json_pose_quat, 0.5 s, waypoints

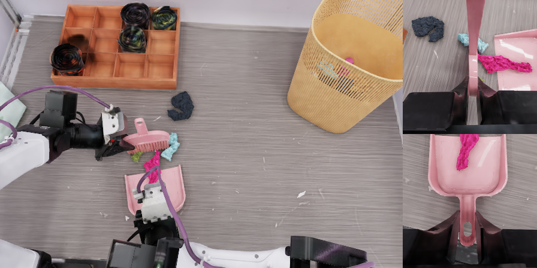R 126 55 58, 68 18 -71, 25 -97 0, 25. L 317 143 69, 21 -85 -48, -97 -23 -2, 10. Camera 4 -33 863, 40 1 -92, 5 -100 2
{"right": {"position": [0.126, 0.055, 0.058], "rotation": [0.048, -0.918, -0.118, -0.376], "gripper": 0.025}, "left": {"position": [0.317, 0.143, 0.069], "rotation": [0.312, 0.670, -0.538, 0.405], "gripper": 0.010}}

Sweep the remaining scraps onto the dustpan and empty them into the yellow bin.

{"right": {"rotation": [0.047, -0.917, -0.120, -0.377], "gripper": 0.000}, "left": {"position": [0.305, 0.140, 0.068], "rotation": [0.320, 0.677, -0.534, 0.393], "gripper": 0.000}}
